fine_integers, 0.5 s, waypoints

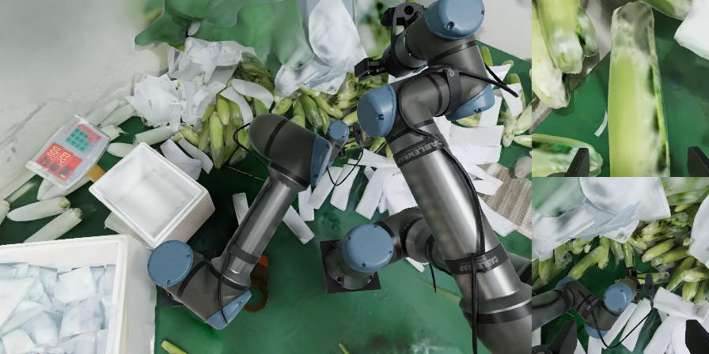R 376 -304 680, 49 1 -87, 2 -100 0, 88. L 568 -361 70, 36 -28 -89, -93 -13 -34, 81. Camera -195 13 1270, 46 -2 -89, -7 -100 -1
37601,-30428,67991,-30338,-256,-7932,8759,56794,-36147,6998,-22074,20464,-7270,8098

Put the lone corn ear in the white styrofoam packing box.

37601,-30428,67992,-30339,-257,-7932,8760,58061,-37180,2871,-22124,20335,-7132,8160
